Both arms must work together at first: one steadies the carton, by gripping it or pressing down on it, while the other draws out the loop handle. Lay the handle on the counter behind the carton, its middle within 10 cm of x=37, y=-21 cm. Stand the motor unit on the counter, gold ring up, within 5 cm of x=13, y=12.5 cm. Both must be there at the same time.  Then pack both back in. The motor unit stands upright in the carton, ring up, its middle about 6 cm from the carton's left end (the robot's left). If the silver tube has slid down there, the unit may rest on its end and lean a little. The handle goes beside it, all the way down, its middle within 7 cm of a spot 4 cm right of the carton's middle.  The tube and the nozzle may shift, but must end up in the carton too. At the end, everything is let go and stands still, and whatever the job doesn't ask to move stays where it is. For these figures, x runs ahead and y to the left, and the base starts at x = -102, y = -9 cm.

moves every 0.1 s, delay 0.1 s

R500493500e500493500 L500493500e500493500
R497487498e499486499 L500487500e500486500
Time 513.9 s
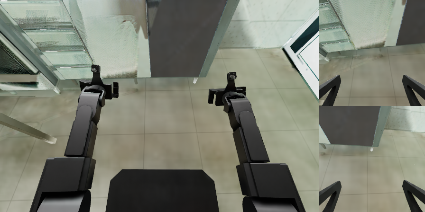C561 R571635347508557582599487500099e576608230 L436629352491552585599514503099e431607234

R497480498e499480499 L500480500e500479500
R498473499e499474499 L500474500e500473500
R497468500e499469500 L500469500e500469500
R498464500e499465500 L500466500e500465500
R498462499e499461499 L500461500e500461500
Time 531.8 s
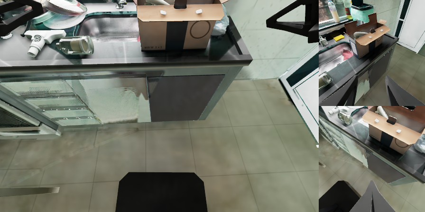C561 R552541320450564558576499566000e625563260 L445533321563536568573500432044e383572244

B520502499
B520502499
B520502499
B520503499
B520503500
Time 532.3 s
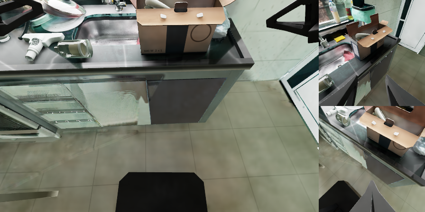C561 R554543316449564558575499566000e628566256 L447535316563536569574500433044e385575238

B520503500
B520503499
B520503499
B520503499
B520503499
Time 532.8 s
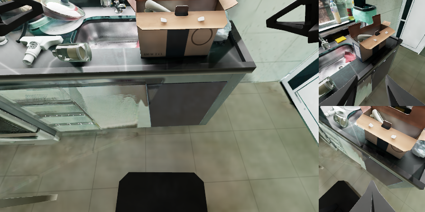C561 R555542321449564558575499566000e629564261 L447533321563536569574500433044e386573243

B520503499
B520503499
B520502499
B520502499
B520502500
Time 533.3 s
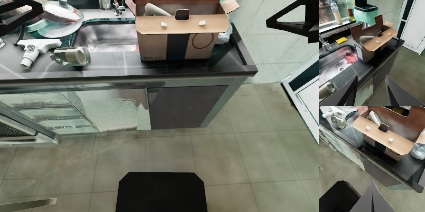C560 R555541320448564557574499568000e630563262 L448533318561536570575500434044e388572239

B520503500
B520503499
B520503499
B520503499
B520503499
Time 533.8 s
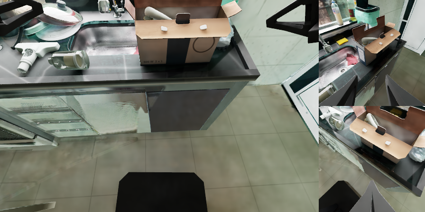C561 R553539322449564558575499566000e627562263 L446531322563536569574500433044e384571244

B520503499
B520503500
B520503499
B520503499
B520502499
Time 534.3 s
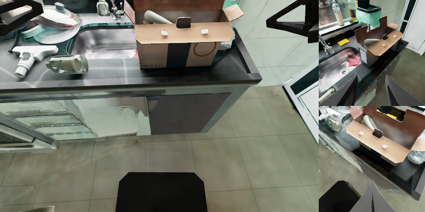C561 R555543323449564558575499566000e629565264 L448535323563536569574500433044e386574245

B520502499
B520502500
B520503500
B520503499
B520503499
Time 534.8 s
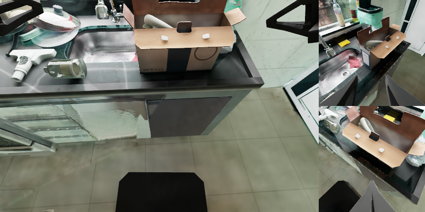C560 R554541322450564558575499566000e627564262 L446533323563536568573500432044e384573246

B520503499
B520503499
B520503499
B520503499
B520503500
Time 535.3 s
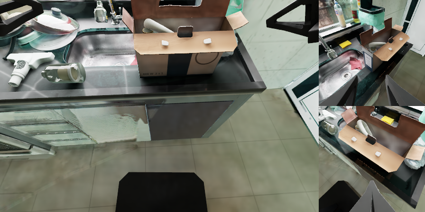C561 R554541320449564558575499566000e627564260 L446533320563536569574500433044e385573242

B520502500
B520502499
B520502499
B520503499
B520503499
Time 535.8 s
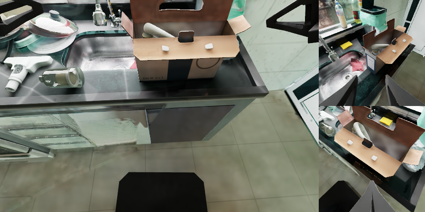C560 R553539322450564558575499566000e627562262 L446531323563536568574500432044e384571245

B520503499
B520503499
B520503499
B520503500
B520503500
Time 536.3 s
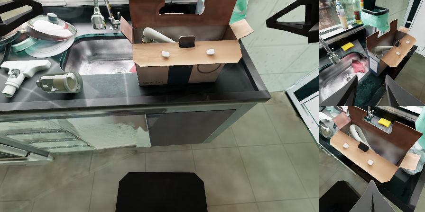C560 R553542322449564558575499566000e627564263 L446534322563536569574500433044e384573245

B520503499
B520502499
B520502499
B520502499
B520503499
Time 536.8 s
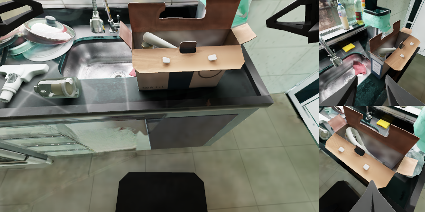C561 R554541321449564558575499567000e628563262 L447532321562536569574500433044e386572243

B520503499
B520503500
B520503500
B520503499
B520503499
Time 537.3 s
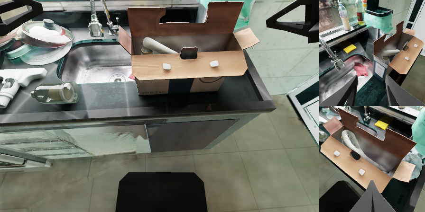C560 R552541320450564558575499566000e626563261 L445532321563536568573500432044e383572244

B520503499
B520503499
B520502500
B520502499
B520502499
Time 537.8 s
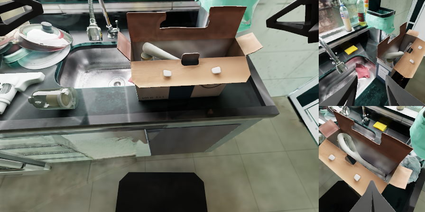C561 R552541319449564558575499566000e626563260 L445532319563536569574500433044e383572242

B520503499
B520503499
B520503499
B520503500
B520503500
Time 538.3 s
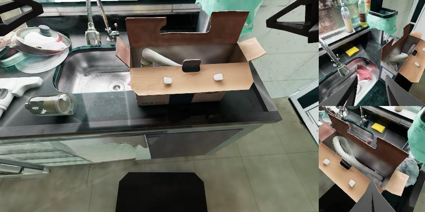C560 R552539324448564557573499568000e627562266 L444531321561536570576500434044e385571242

B520503499
B520503499
B515502500
B510502500
B506501500
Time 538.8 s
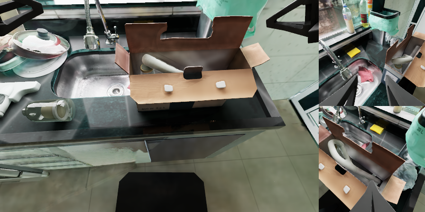C561 R551546320449564557574499567000e626569261 L444538319562536570575500433044e383578240

hold
hold
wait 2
R499504500 L507500499499504506500
R499508500 L515502498497509513500
R498513500498501499500e512486490 L518501499496511516500e476452516
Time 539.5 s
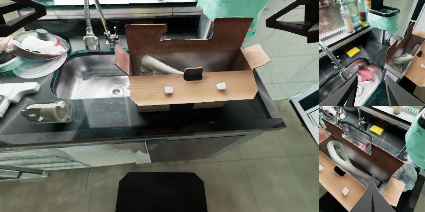C561 R555543320449563558575500566000e630564260 L451534319564543564569505428044e385569246

R498513500e516480490 L516501500496510515500e476447516
R502514497499500496500 L511506500494509518500
R499509497 L515504502495510515500
R497511497e510485493 L518502503495511513500e499468530
R497514497498500499500e512481493 L519502502495511513500e500466530
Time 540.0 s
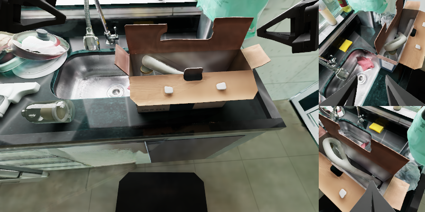C561 R553549321448562559576501566000e633560256 L461536317561564547550516415044e380551258

R502514495498501496500 L513503502495509516500
R498508498 L515502502495509514500
R497510497 L521502503495511513500e509466532
R497513497498500499500e504492497 L520502502495511514500e505450527
R497514497e505490498 L513502503496509516500
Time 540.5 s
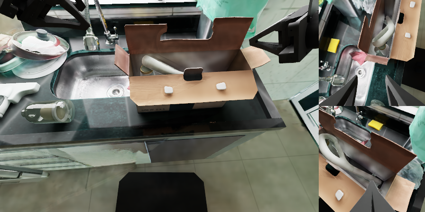C561 R552556320451565557576501565000e636557254 L471538316546584530524521405044e384532274

R500512497 L512503503495509515500
R499509499 L516503503495509515500e516447524
R499510499 L518502503495510516500e521444525
R498513498 L517502502496510516500
R498513498499501499500 L517503504496509515500
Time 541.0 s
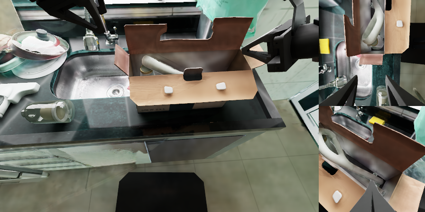C561 R551558320452565558577499564000e635554253 L477537315527595518503518402044e390507284

R498514498 L518503502495510515500e534450521
R497513498 L516501504496509516500e538447518
R499509499 L516500505496509516500
R499503499 L518502504496509515500
L518503505496508515500e548459513
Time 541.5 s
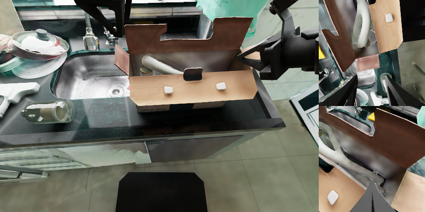C561 R550562320453566558577499563000e635555251 L486540314503600506479507402044e408486294

L516502505497509515500e551458509
L516503507498508515500
L516506506497507514500
L517510507497507512500e550480508
L516510508498506511500e549482505
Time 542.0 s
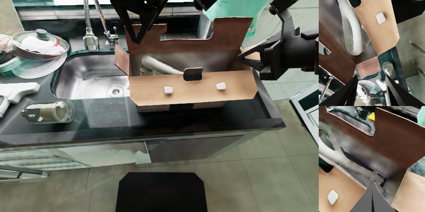C561 R550562320453566558577499563000e635555251 L494544314477597501461492408044e433473299

L513516510499504509500
L511522510499502506500
L507518508499501503500e526498504
L504520506e524495501
L501513509502500503500
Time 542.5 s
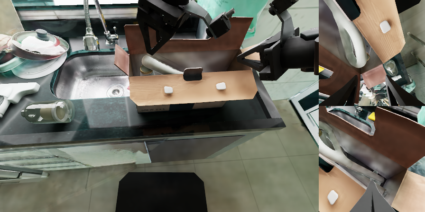C561 R550562320453566558577499564000e635555251 L498553316470595499458486410044e446471302

L502510508
L503511507e514498501
L503512504e515498501
L501509505
L502504507
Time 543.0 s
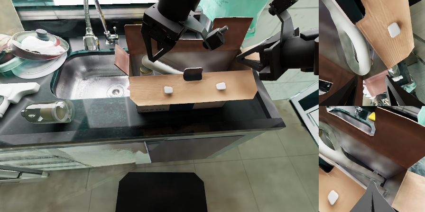C561 R550562320453566558577499564000e635556251 L499558317469595500458486410044e452471302

L503505506
L503508505
L502508503
L502506502
L501504502
